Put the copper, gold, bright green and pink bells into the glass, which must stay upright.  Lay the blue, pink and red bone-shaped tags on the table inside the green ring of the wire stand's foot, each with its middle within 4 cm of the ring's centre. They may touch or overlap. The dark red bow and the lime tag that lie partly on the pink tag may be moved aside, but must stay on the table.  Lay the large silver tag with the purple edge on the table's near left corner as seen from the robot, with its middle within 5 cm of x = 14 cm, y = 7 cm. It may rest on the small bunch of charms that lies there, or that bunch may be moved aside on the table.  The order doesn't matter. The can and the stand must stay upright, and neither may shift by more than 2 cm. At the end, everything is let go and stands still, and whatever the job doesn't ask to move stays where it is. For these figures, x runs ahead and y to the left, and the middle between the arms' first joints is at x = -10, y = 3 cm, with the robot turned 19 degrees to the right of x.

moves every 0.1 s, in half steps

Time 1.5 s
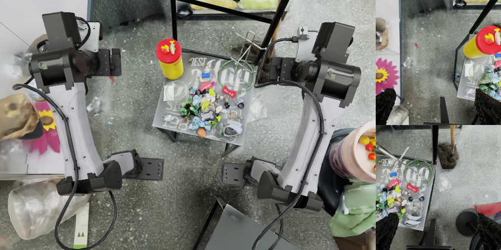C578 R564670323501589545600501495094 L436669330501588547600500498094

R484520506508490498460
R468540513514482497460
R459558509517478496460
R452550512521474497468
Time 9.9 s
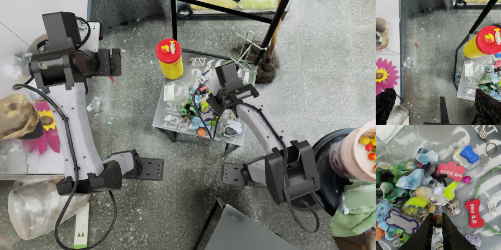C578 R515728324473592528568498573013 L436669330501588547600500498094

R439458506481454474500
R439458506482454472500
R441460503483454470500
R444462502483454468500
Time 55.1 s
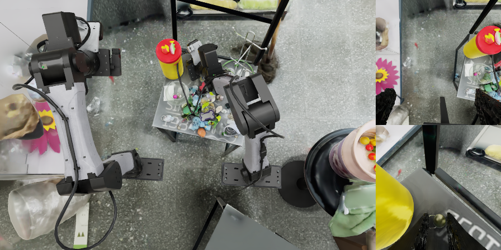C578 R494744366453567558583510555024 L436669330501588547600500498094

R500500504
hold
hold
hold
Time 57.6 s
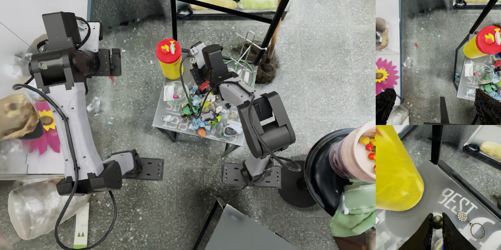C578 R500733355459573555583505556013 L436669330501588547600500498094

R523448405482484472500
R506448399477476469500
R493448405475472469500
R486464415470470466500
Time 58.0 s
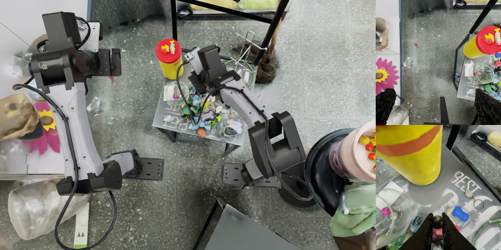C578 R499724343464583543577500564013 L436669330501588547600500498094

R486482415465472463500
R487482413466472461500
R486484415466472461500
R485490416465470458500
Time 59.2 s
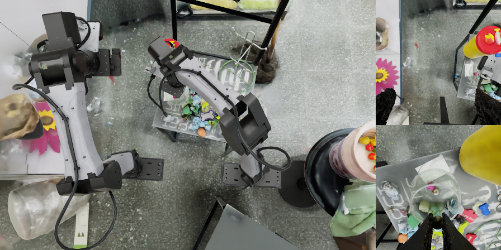C578 R484722330493599509546496589013 L436669330501588547600500498094

R499554497497496493500
R499550497498496496500
R502548494496496495500
R503544492496498495500
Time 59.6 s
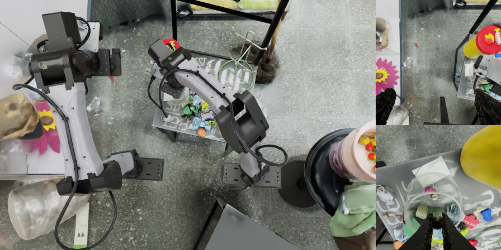C578 R484726330493599509545495589013 L436669330501588547600500498094

R504544491493498496500
R508546488493498496500
R509546487492500495500
R507544485493500496500
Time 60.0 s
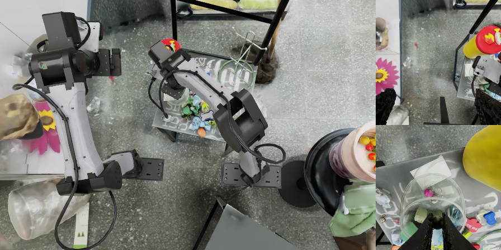C578 R484729330493599508545496589013 L436669330501588547600500498094

R505538492492500497500
R505534492491502499500
R505530492491502499500
R505526489493500500500
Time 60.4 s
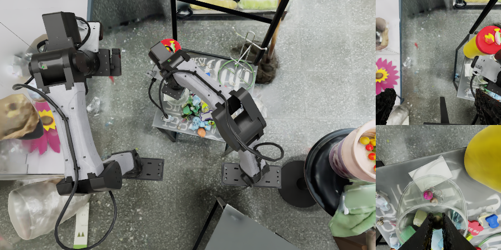C578 R484731331494599508545496589013 L436669330501588547600500498094

R505524489494500498500
R506524487494500498500
R505520489494500498500
R501514491
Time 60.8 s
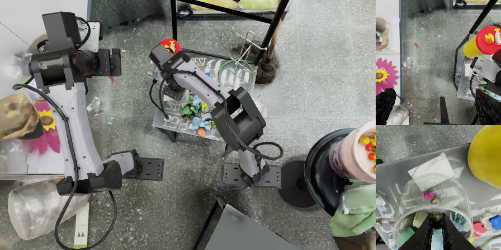C578 R484733330495600507545496589013 L436669330501588547600500498094

R499508494
R498502496
R498500496
hold
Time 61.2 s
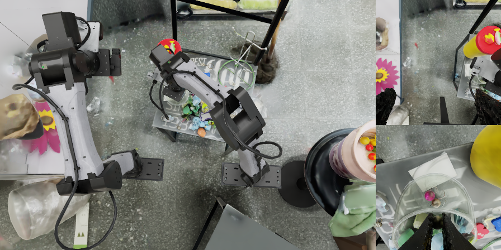C578 R484734329495600506545497589013 L436669330501588547600500498094

hold
hold
hold
R503460495500500500514
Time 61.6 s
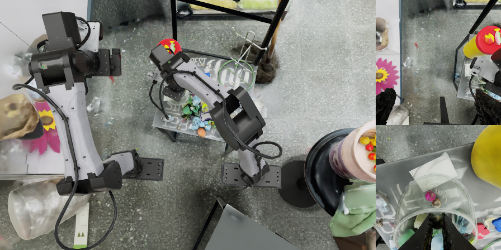C578 R484734329494600506545498589015 L436669330501588547600500498094

R507420490502500501511
R511402483501500506506
R514388478502500508500
R517392478510500521500
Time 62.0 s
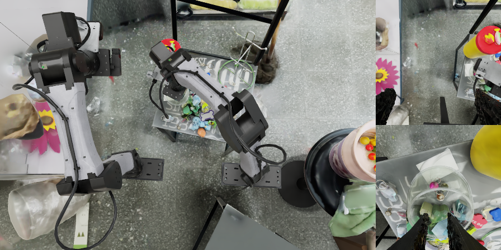C578 R485726327493600504545499589025 L436669330501588547600500498094

R515400484519502529500
R533424474526500538500
R545446467528500545500
R555464474527498546500
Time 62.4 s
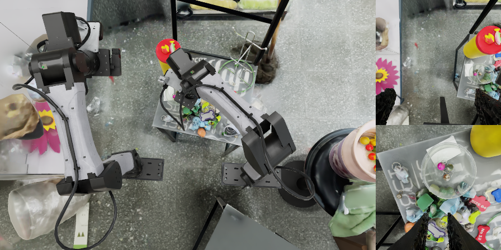C578 R494720319480598510547501588025 L436669330501588547600500498094

R554470490528496545500
R547472502529494543500
R548480507529492540500
R550480511528492537500
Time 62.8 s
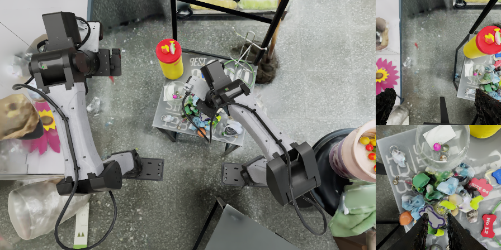C578 R507722315465592517550503587025 L436669330501588547600500498094

R555482514528492537500
R556486517528492535500
R556490520528490535500
R555494521527490532500
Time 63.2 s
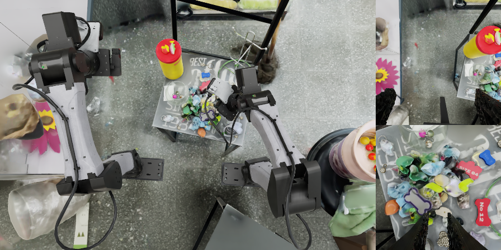C578 R521725316453585523553507584025 L436669330501588547600500498094

R530484520524488525500
R528476530528488523500
R537470543531490522500
R557476551530498524500
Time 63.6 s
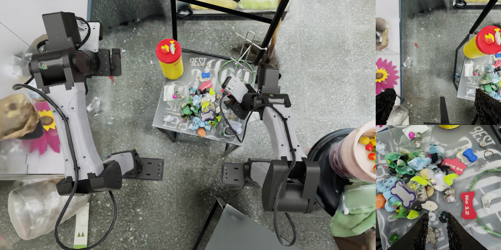C578 R530726320445578530554506584025 L436669330501588547600500498094

R544478543526496519500
R538478548527494520500
R542476556527496520500
R556476567526500522500
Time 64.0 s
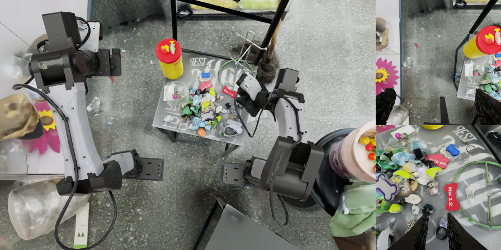C578 R539728324439571535557509581025 L436669330501588547600500498094

R540468559526498515500
R535468563528496516500
R538472570527498517500
R551480580525502521500
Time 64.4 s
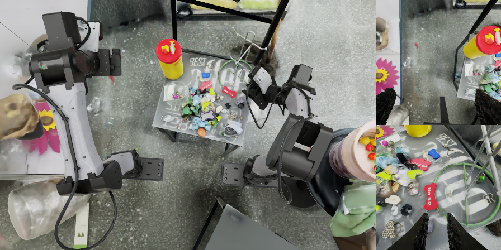C578 R546729332435564540559510580025 L436669330501588547600500498094

R540478564522502514500
R533476567522500514500
R533480574521502516500
R541488584519504519500
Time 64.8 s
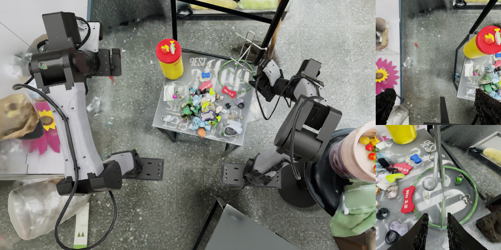C578 R552731341432558545560510579025 L436669330501588547600500498094

R530496586518504516500
R512494584517504514500
R500488574516502513500
R487492556511502509500
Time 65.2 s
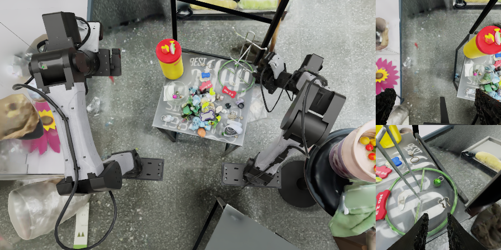C578 R556735350430553549562511577025 L436669330501588547600500498094

R477494542510500507500
R474496533507500504500
R475500524504500505500
R479506515
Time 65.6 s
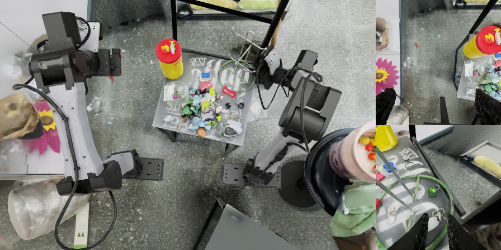C578 R553736355430551550562509578025 L436669330501588547600500498094

R482510510498500506500
R484508511
R482506510498500503500
R485506505501498503500
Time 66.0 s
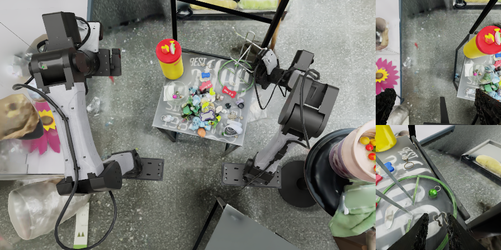C578 R551738355429551549562511578025 L436669330501588547600500498094

R490506501
R493504500
R494500501
R495496504
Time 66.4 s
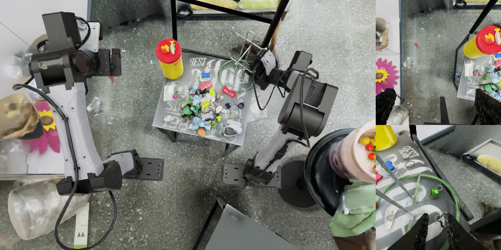C578 R550739355429551549561511578025 L436669330501588547600500498094

R495496504
R495496504
R496496502
R494498501
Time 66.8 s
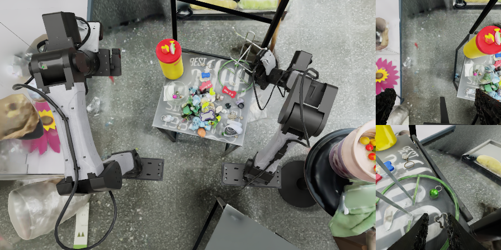C578 R550739355429551549562511578025 L436669330501588547600500498094

R496498502
R497498501
hold
hold
hold
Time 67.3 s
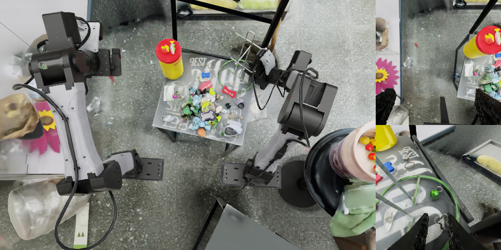C578 R550739356429550549561511578025 L436669330501588547600500498094

R494500506
R489504510
R482506512498500499500
R478506512
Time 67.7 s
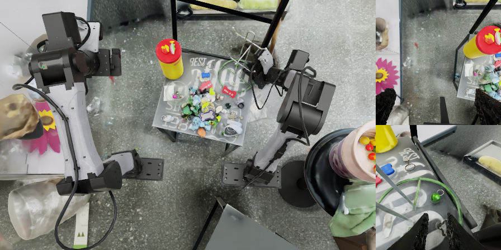C578 R547740356428550548560512579025 L436669330501588547600500498094

R480508513
R482512512
R486514510496504495500
R489514510497504493500
